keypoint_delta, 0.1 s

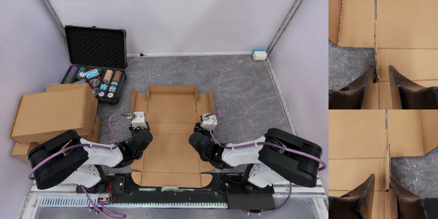R 134 815 352, -2 40 91, 99 11 -2, 21. L -114 812 358, 8 42 90, 99 -12 -3, 22. Camera 852, -3 87 49, 100 3 0

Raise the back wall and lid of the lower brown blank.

R496507498515472511507467510 L503507497485473513493466511
